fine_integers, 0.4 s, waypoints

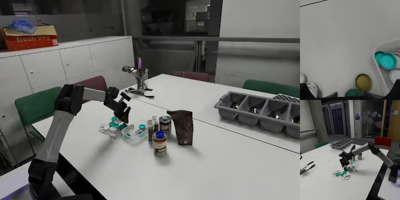R 545 172 51, 66 -14 -74, -25 -97 -4, 51. Camera -49 -652 640, 65 64 -41, 68 -73 -6
54478,17183,5130,28513,-3916,11130,5055

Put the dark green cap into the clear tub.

54209,16802,3044,28509,-3797,10619,4975
